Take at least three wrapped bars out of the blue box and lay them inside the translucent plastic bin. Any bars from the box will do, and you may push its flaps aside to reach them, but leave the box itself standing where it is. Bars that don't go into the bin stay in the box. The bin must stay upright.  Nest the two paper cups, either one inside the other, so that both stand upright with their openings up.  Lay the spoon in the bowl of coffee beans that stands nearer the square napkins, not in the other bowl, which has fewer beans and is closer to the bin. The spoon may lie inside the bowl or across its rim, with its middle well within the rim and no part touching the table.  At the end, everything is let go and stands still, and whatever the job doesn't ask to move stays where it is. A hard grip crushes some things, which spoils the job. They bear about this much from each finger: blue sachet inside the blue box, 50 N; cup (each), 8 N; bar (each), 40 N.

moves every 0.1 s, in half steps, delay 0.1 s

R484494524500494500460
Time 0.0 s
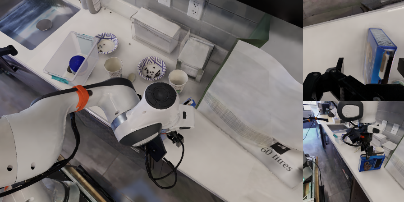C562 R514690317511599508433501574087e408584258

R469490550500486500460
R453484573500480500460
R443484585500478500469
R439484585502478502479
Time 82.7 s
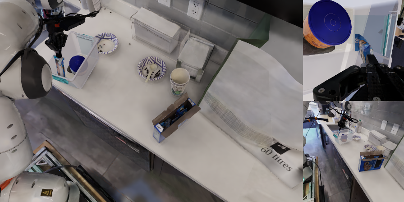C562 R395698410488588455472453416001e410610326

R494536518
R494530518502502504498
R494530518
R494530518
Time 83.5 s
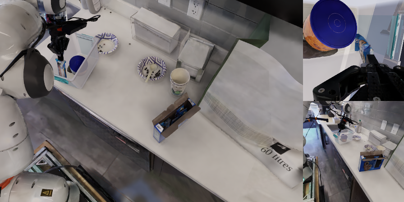C562 R395704410487588454472452417002e410612327

R494516516502500504512
R494514516
R494514516
R494514516
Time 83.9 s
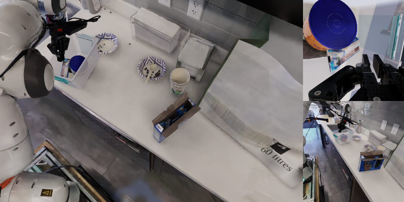C562 R394704410487588454472452417014e410612327

R496510514
R498506512
R498500510
R498496508
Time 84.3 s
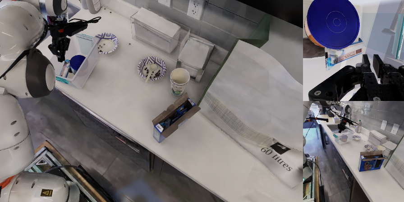C562 R394706412486588455473453416014e410613328

R498496504
hold
hold
R502500496
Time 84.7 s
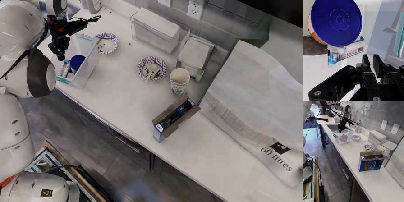C562 R394706413486588456473453416014e410614329

R502500496
R502500496
R502498496
R502498496
R500498496
R500498496
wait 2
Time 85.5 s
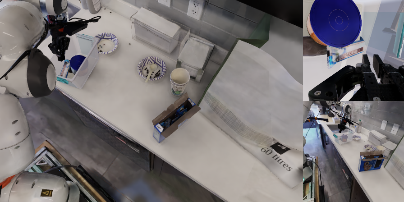C562 R394706412486588455473453416014e410614329

hold
R502476510
R506454522502500500500
R524428520512502496500
R542412511520502494500
R564430485516512494500
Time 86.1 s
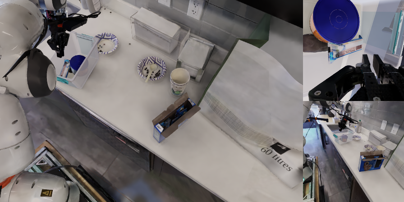C562 R395700415485589457473454415014e411613328

R580448461512522494500
R577474449506526496500
R577492439504536498500
R571500433502546500500
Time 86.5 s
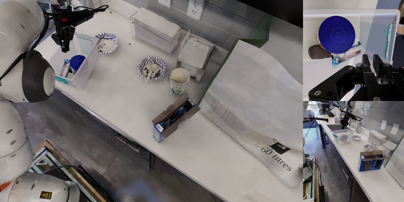C562 R405691413483591462465458416014e414607322

R549504445504538500500
R551502441504542500500
R553500437504546500500
R539500448504538498500
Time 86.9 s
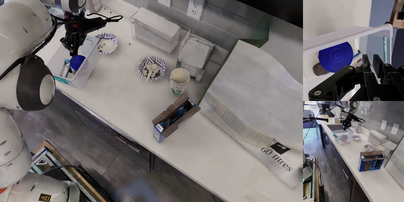C562 R415691407475590465451457424014e417602315

R549498443504542500500
R555496439504546500500
R541498449504538500500
R551498445504542500491
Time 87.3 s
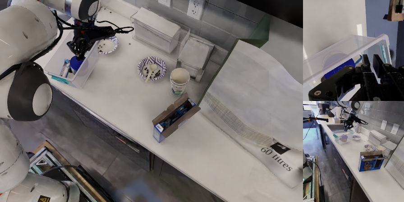C562 R423690400468590470438456435014e419597309

R555498443504548500491
R539500454504538498494
R547500447504542498500
R553500443504548500500
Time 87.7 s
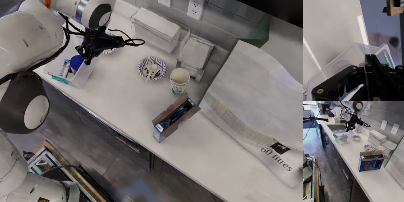C562 R431690394462589476428455447005e421594302

R539500454504540498500
R549498447504544500500
R555498445502548500500
R539500456502538500500
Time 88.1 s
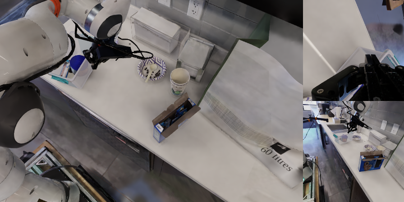C562 R440689389457589483420454462005e421591297

R547498451504542500500
R553498449504546498500
R539500458504538498500
R547498451502544498500
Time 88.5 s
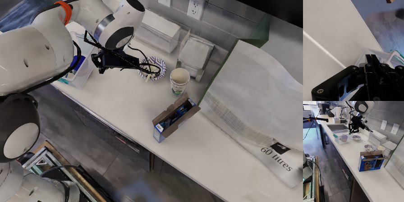C562 R449689382453588492414453480005e422589291

R553496447502548500500
R540498460502540500500
R547498453504542500500
R553498451502548500500
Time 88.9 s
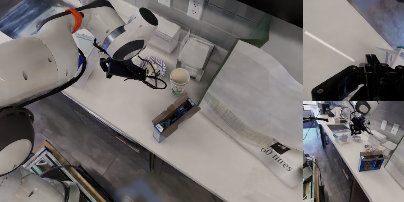C562 R457688377451587501413452496005e422588286

R540500460502540498500
R547498453502544498500
R553496451502548500500
R540496462502538500500
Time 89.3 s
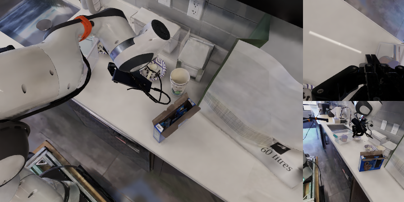C562 R465688372452587508414451511005e422587282

R547496455502542500500
R555496451502548500500
R540498462502540498500
R547498455502544500500
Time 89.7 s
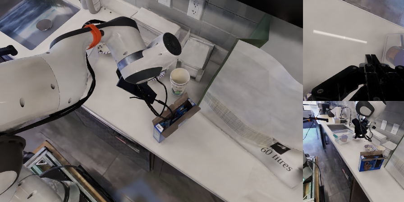C562 R473687366453587517418450527005e422586278

R553496453502548500500
R540498464502538500500
R547496455502542500500
R553496453500548500500
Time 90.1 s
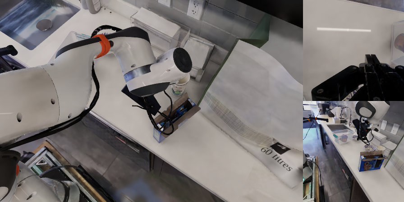C562 R482686360456586525425449542005e422586275

R540498464500540500500
R547496457502542500500
R553496453502546500500
R546498459502538500500
